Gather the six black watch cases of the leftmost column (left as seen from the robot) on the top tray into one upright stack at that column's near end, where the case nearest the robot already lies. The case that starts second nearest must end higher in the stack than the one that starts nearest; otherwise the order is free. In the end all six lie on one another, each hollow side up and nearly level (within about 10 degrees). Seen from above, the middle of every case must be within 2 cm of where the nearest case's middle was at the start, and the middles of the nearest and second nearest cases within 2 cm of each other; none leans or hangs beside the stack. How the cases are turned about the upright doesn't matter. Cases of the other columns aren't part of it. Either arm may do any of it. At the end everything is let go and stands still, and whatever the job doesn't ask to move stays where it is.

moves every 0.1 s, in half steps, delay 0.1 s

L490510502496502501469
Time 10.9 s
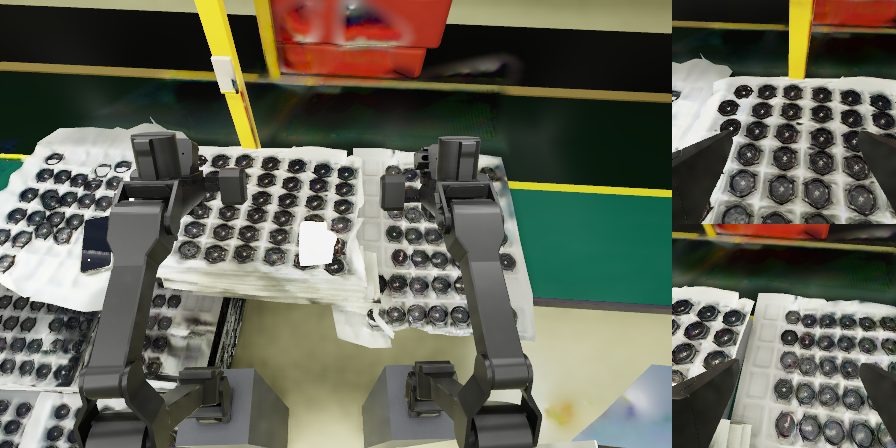C559 R537645362495565576600502504087 L436640362500561579600499501087

L482522501492506501469
L458546504484514503483
L440568507476520504505
L421588510469524506500
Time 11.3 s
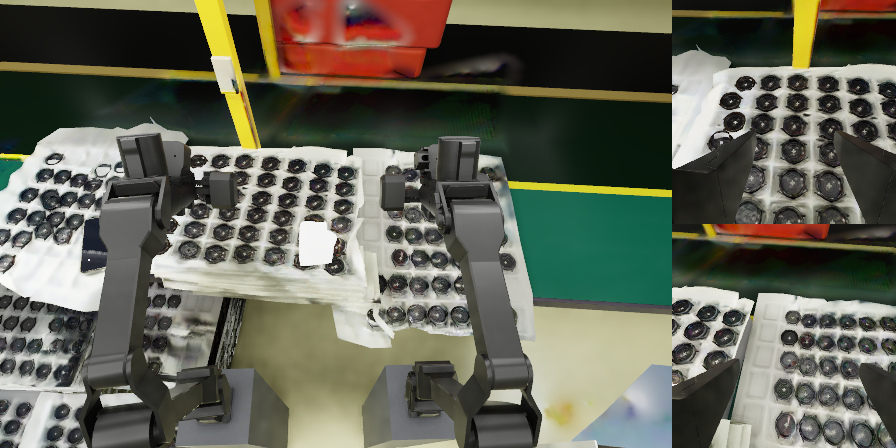C559 R537645362495565576600502504086 L428648363505569572600500493056

L414596509467528506500
L406600509467530506500
L408600511465530506500
L418588509469526506500
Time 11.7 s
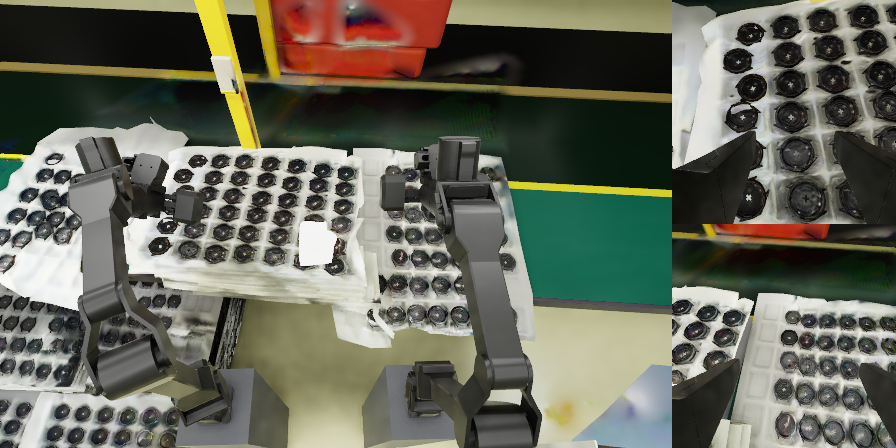C559 R538645362495565576600502504086 L410668365514584552597500474054

L426580507472522505500
L448554507480516504500
L468532504489510504500
L488512502496506503500
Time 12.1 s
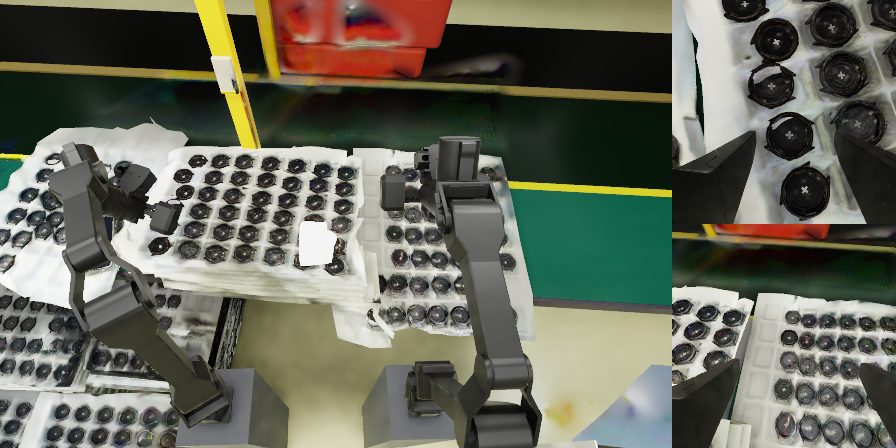C559 R538645362495565576600502504086 L399680366518591537593497463054

L496504501
hold
hold
hold
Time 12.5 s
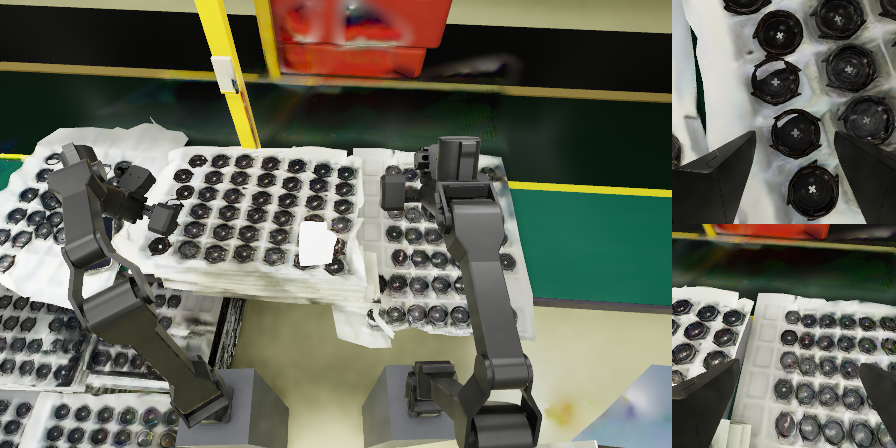C559 R538645362495565576600502504086 L398681366518591537593497462054

hold
L502506502
L505514503500498500500
L507522505
L507528507500496500500
L503526504
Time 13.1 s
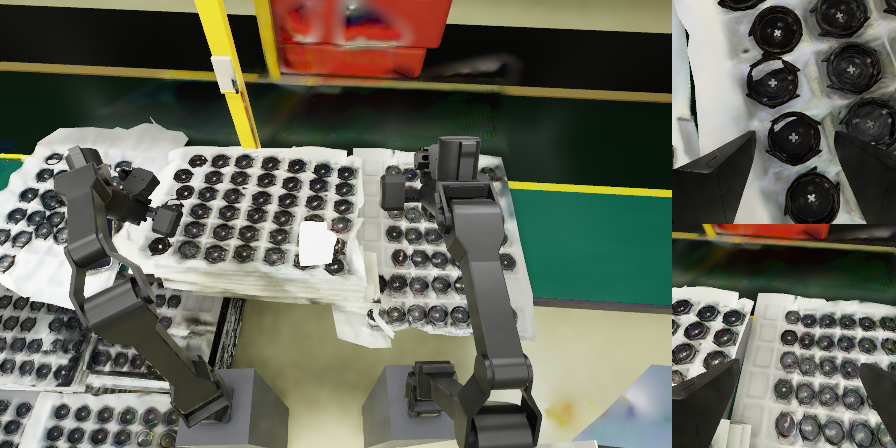C559 R538645362495565576600502504086 L399685367517591537593497463054

L500524500
L500520500
L500520500
L500516500
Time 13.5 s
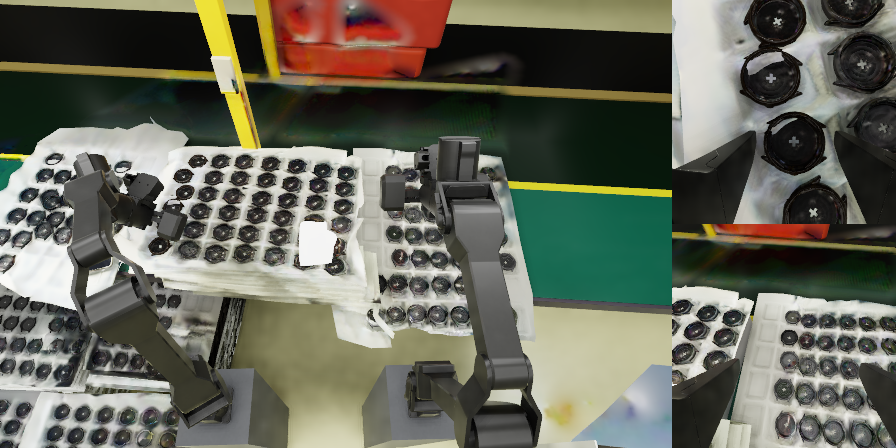C559 R538645362495565576600502504086 L399689367517591537593497464054

L500512500
L500506500
hold
hold
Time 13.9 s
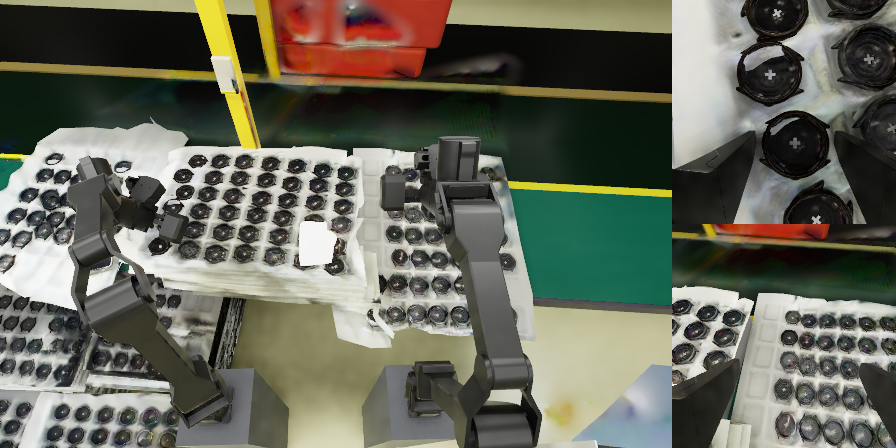C559 R538645362495565576600502504086 L399691367517591537593497464054

hold
L500500500500500500495
L500500500500502500495
L500500498498500500490
L502498500500500500490
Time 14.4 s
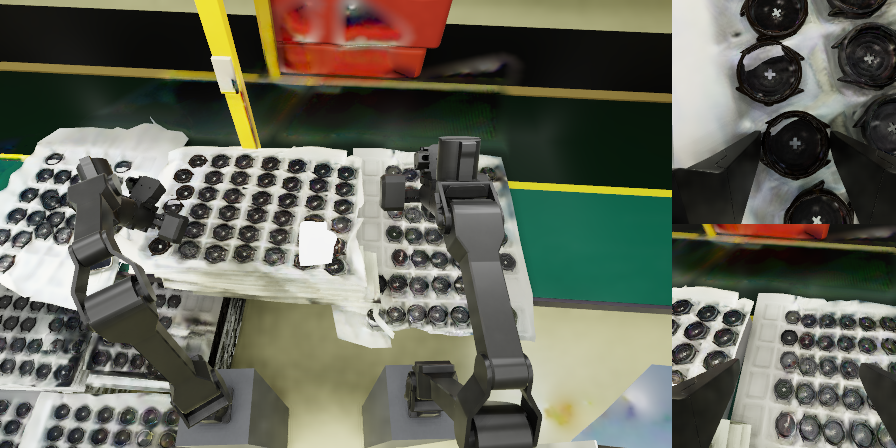C559 R538645362495565576600502504086 L399691367517591537593497464046

L500498502500500500495
L500500500500500500490
L500500500500500500495
L500500500500500500495
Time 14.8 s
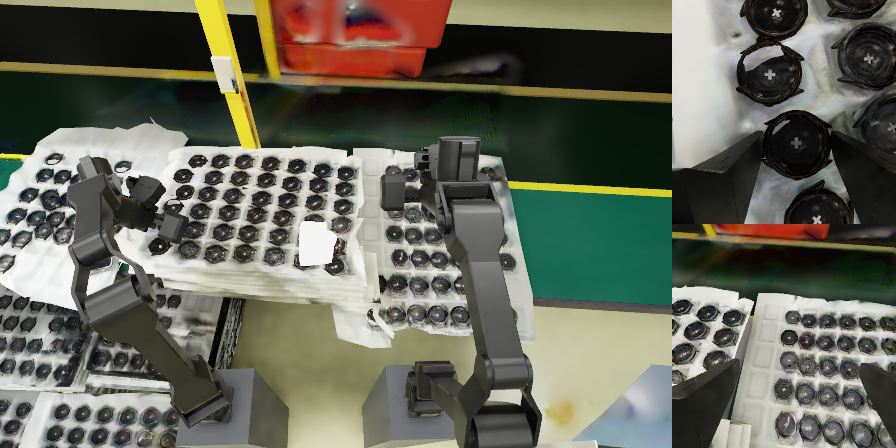C559 R538645362495565576600502504086 L399691367517591537593497464043

L500494500500500500495
L500486500500500500505
L500480500
L500476500
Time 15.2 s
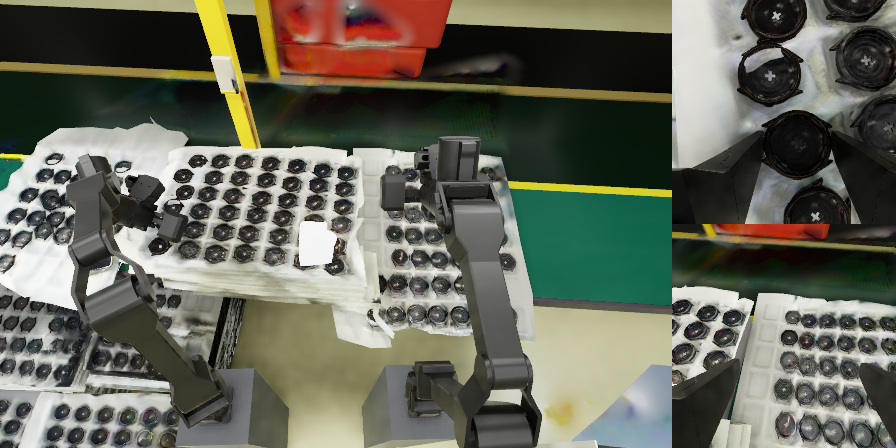C559 R538645362495565576600502504086 L399689367517591537593497464043

L500480500
L500484500
L500494500
hold
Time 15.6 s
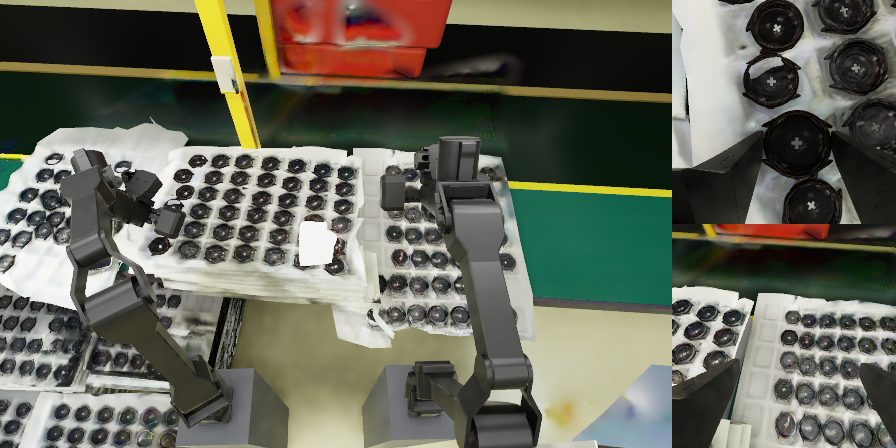C559 R538645362495565576600502504086 L399685367517591537593497464043

hold
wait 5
L501500494
L499500486
L496502466500496500500
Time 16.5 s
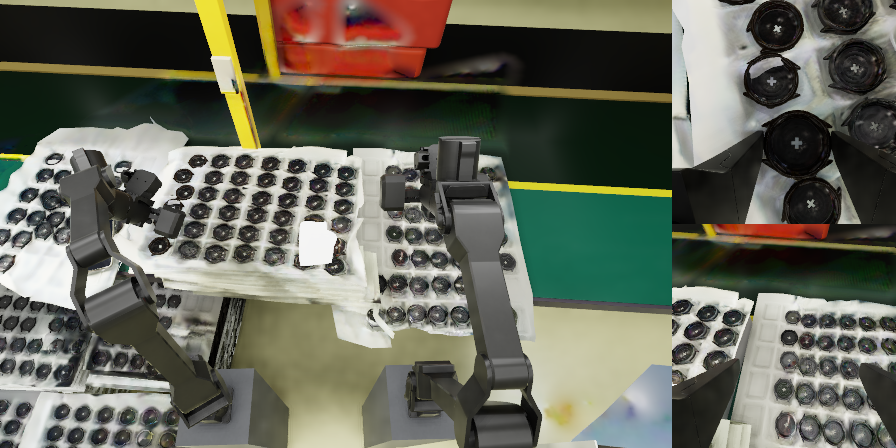C559 R538645362495565576600502504086 L399685366517591537593497464043

L493504452
L492504447500494500500
L492506445500494500500
L495506460
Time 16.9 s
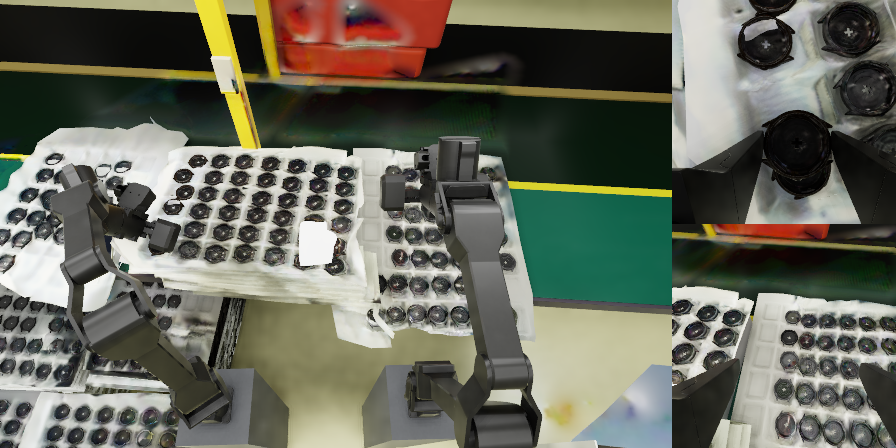C559 R538645362495565576600502504086 L398686356515591538595497468043

L499506474
L502508489
L499514496
L500514500
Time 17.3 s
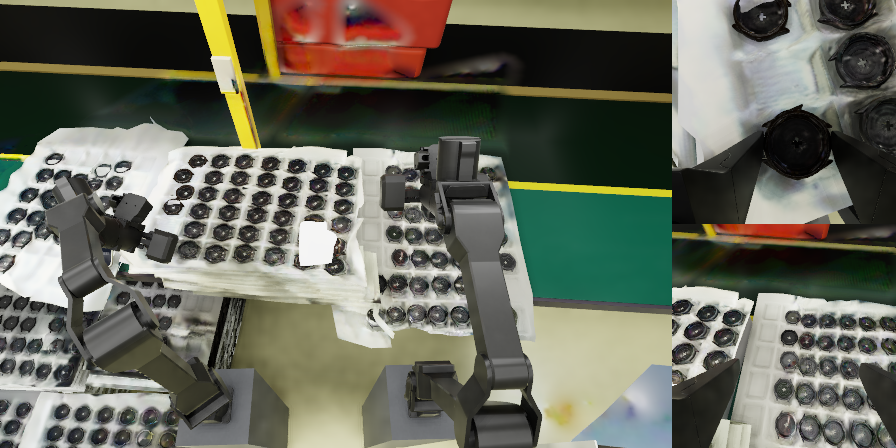C559 R538645362495565576600502504086 L397688353515591538595498468043

L500514498
L502508498
L500504498
hold
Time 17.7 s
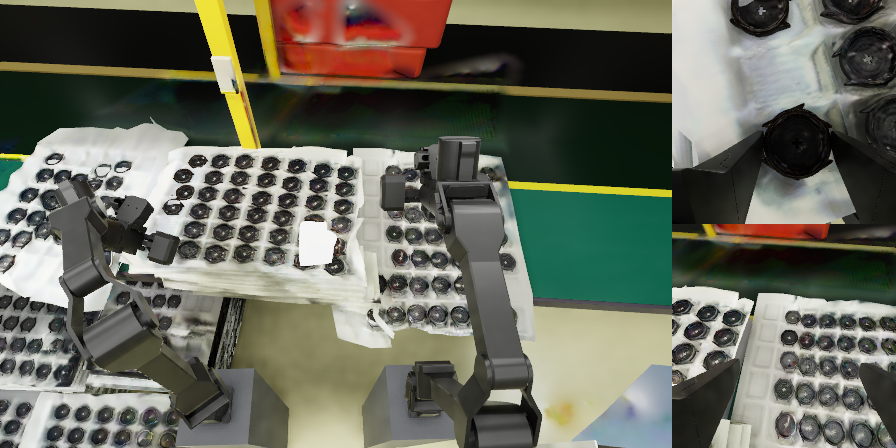C559 R538645362495565576600502504086 L397689353515591538595498468043

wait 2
L500502500498498500514
L500502500500498500513
L500492498500498498508
L500482498
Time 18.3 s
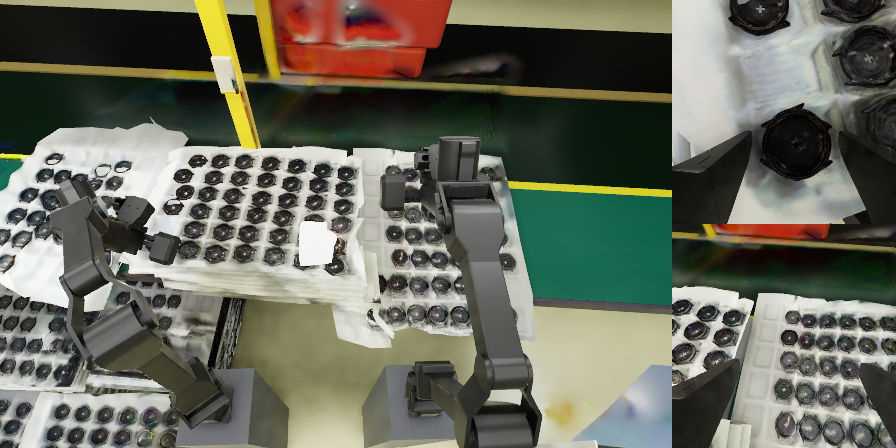C559 R538645362495565576600502504086 L397688352515591538595497469052

L501474516
L503476530502502500500
L507484564504508499500
L508492590504510499500
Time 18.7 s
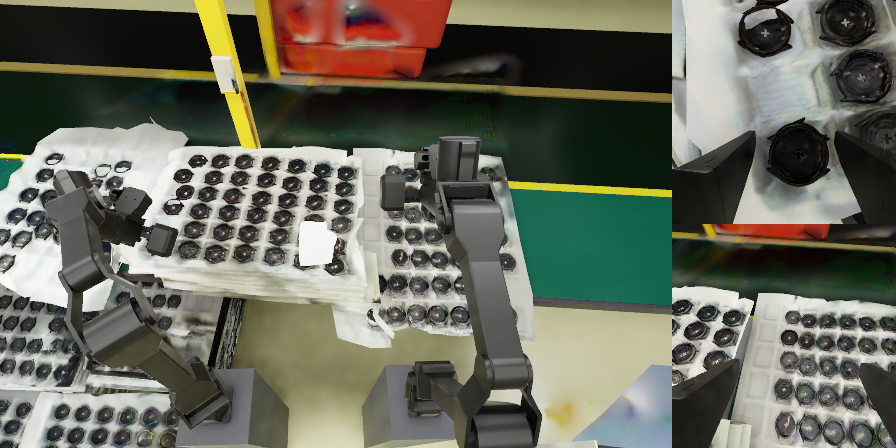C559 R538645362495565576600502504086 L398684358516591538594497467054

L511492604506510499500
L509492604506510499500
L506496576504508497500
L505496548
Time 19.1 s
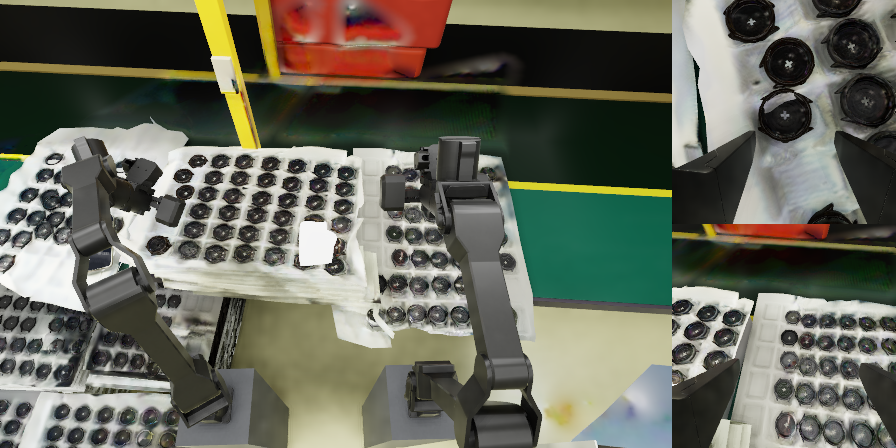C559 R538645362495565576600502504086 L400684378520589540591497460054

L502496522
L501498508
hold
hold
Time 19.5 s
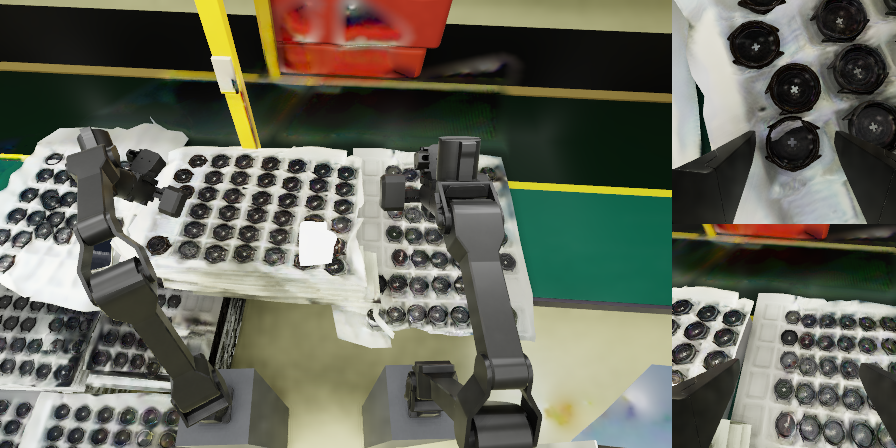C559 R538645362495565576600502504086 L400684380521589540591496459054

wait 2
L500514500
L498528500
L498532500
L500524500
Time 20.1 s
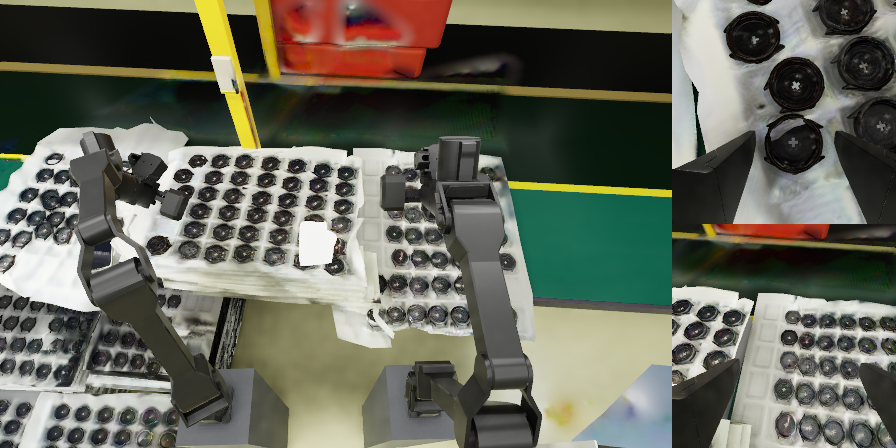C559 R538645362495565576600502504086 L400689380521589540591497460054

L500516498
L500510500
L500508500
hold
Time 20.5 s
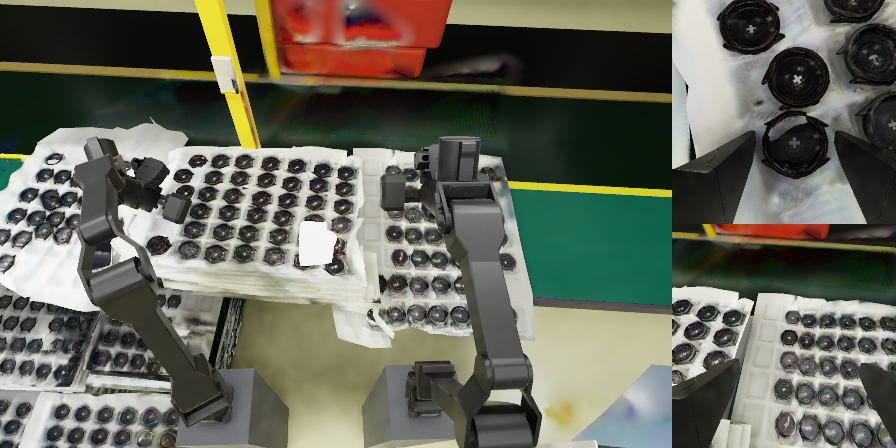C559 R538645362495565576600502504086 L400690380521589540591497460054

hold
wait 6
L502500500500498500495
L500500500500498500495
L500500500500500500490
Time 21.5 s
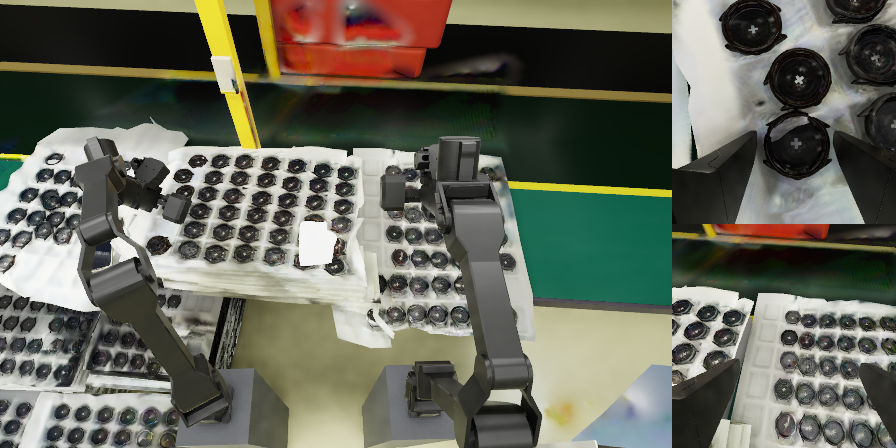C559 R538645362495565576600502504086 L400691380521589540592496461047

L500496500500500502490
L500496500500500502490
L500498500502500500490
L500500500502500500490
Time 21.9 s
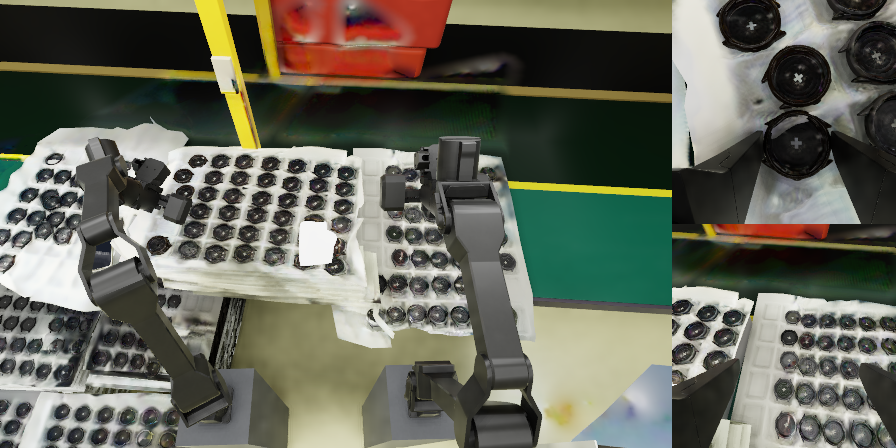C559 R538645362495565576600502504086 L400691380520589540592497460042

L500500500500500500495
L500498500500500500495
L500490502500500500495
L498484500500500500505
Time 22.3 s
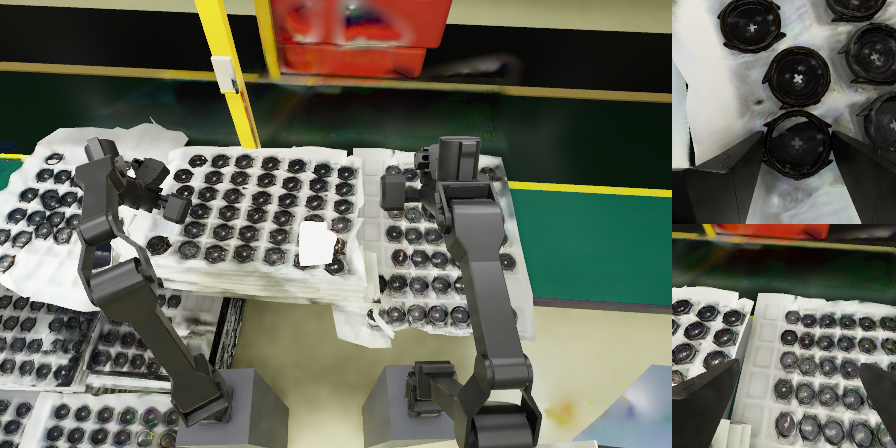C559 R538645362495565576600502504086 L400690380521589540592497460042

L498472490500498500500
L498470478500494500500
L498474454500486500500
L496482434500480500500
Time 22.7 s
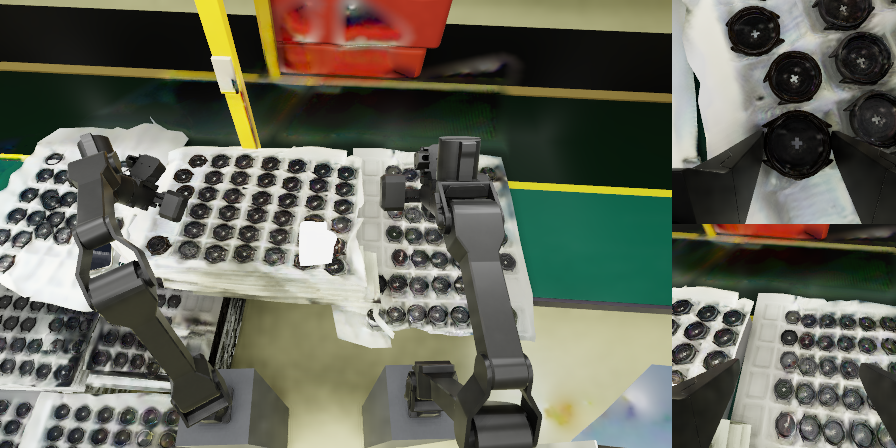C559 R538645362495565576600502504086 L400684376519589541593497464042

L494490422500478500500
L492492422500478500500
L494498444500484500500
L496500464500488500500
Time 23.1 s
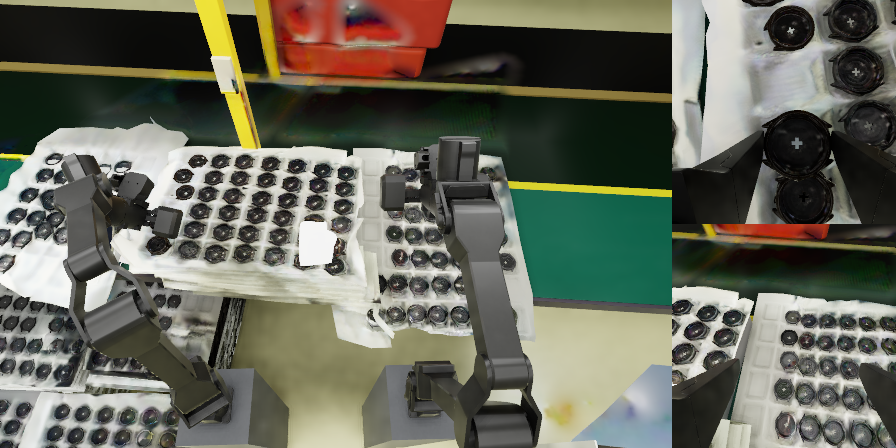C559 R538645362495565576600502504086 L398682362512589543598497478042

L499500484
L499500496
hold
hold
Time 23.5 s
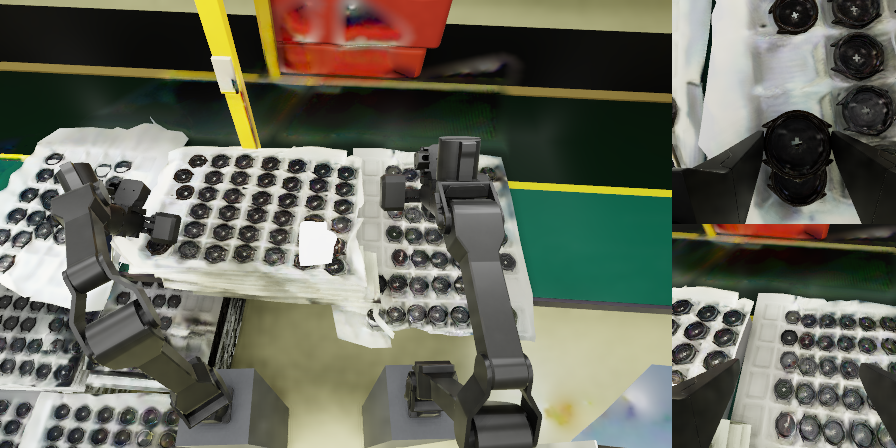C559 R538645362495565576600502504086 L398682360511589544598497481042

L499502484
L499504470
L498508464
L498508464
L498512478
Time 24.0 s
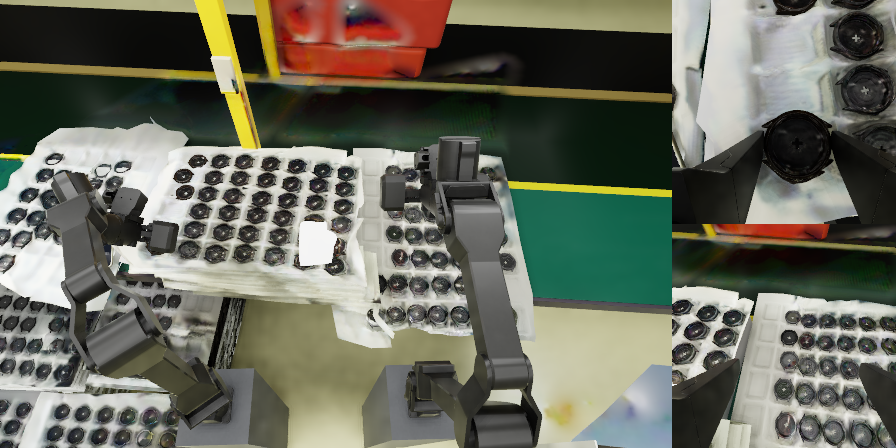C559 R538645362495565576600502504086 L397683354511589544598497481042

L499514494
L502512502
L502512500
L502508498
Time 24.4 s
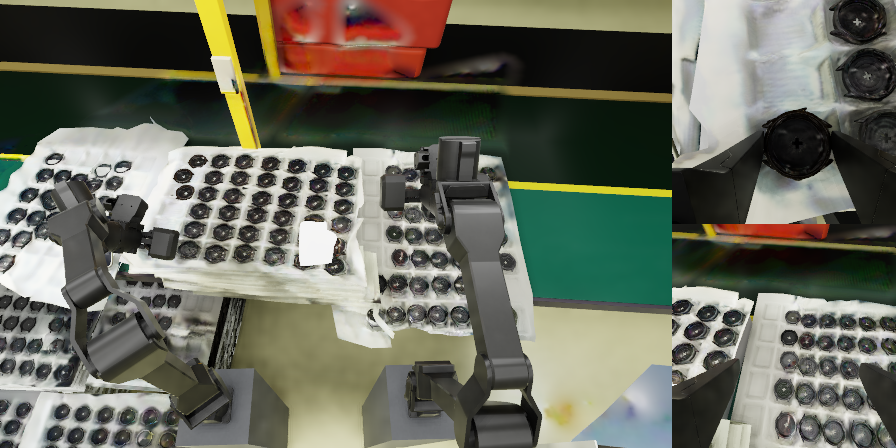C559 R538645362495565576600502504086 L397686352511589544598497481042

L500504500
hold
hold
L500500500500502500514
L500500500500500500513
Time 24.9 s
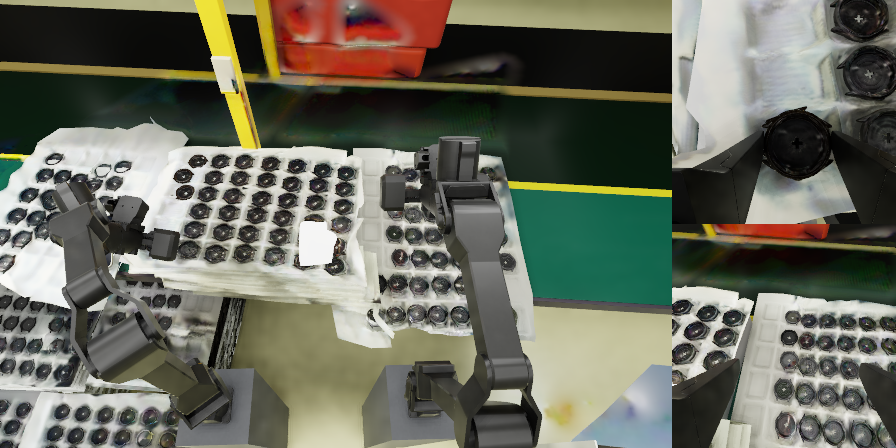C559 R538645362495565576600502504086 L397686353511589544598497481046

L500490502500500500509
L502482500
L503478514500498500500
L505480526500492500500
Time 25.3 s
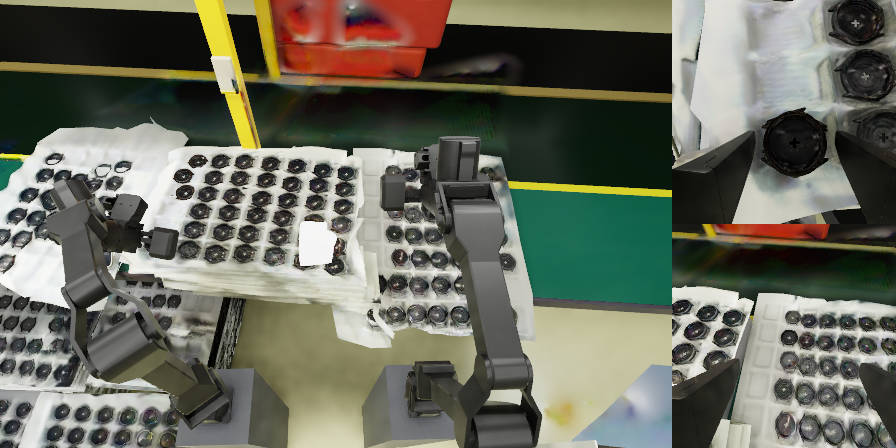C559 R538645362495565576600502504086 L397683353511589544598497481055

L508488557500482500500
L513498583500476500500
L518502611500470500500
L520502622500466500500
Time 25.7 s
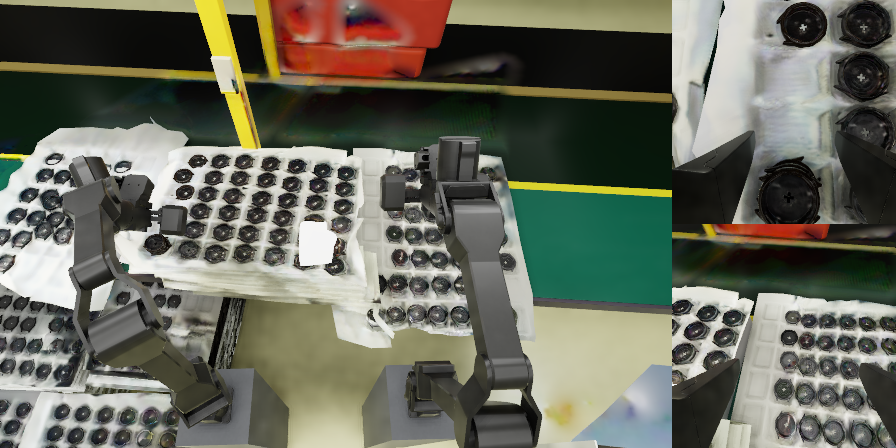C559 R538645362495565576600502504086 L401683372503590544600497499055

L519500614500466502500
L517500603500470502500
L511500569500480500500
L508500543500488500500
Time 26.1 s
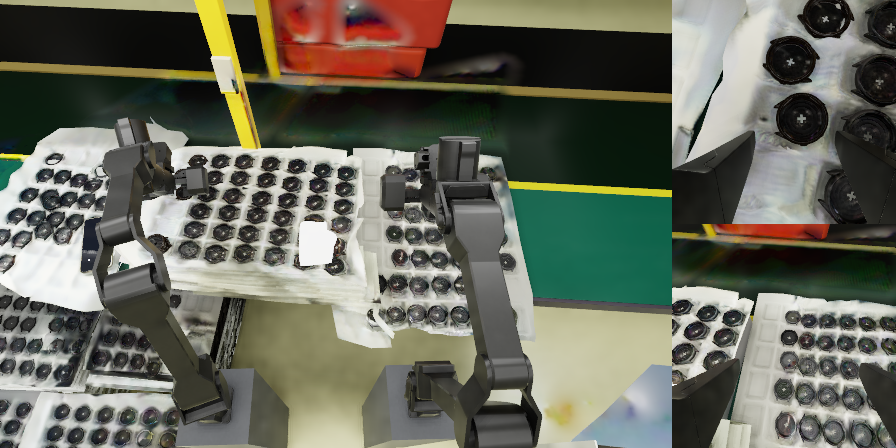C559 R538645362495565576600502504086 L404684389495590544599498516055

L501500518
L499502504
hold
hold
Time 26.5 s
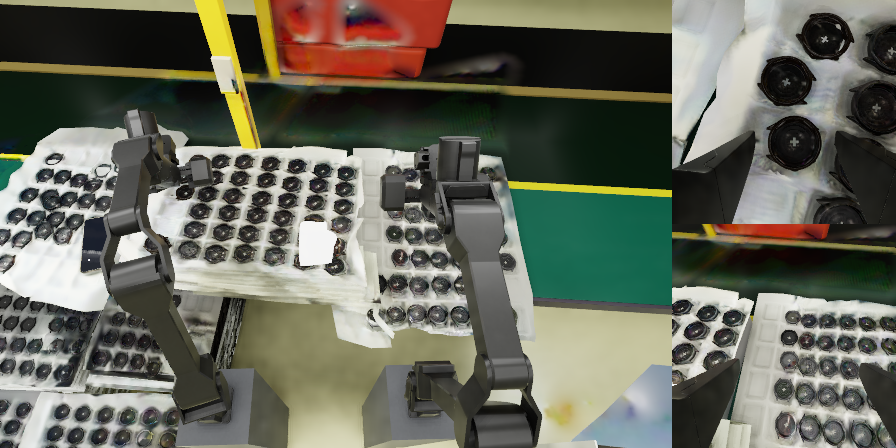C559 R538645362495565576600502504086 L404684391493590543598499518055

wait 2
L500516500
L502532500
L500532500
L500526500
L500514500
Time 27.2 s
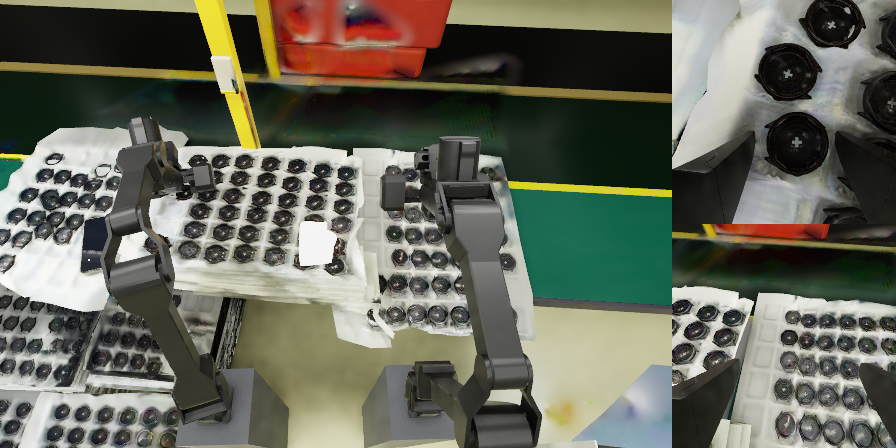C559 R538645362495565576600502504086 L404689391493590543598499518055

L500510500
hold
hold
hold
